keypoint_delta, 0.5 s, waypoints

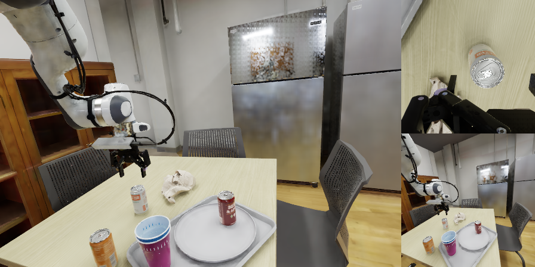R -296 325 720, -2 100 1, -98 -2 19, 86. Camera 490, -3 25 97, 99 11 0

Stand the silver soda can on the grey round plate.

R497511514498497496508501498
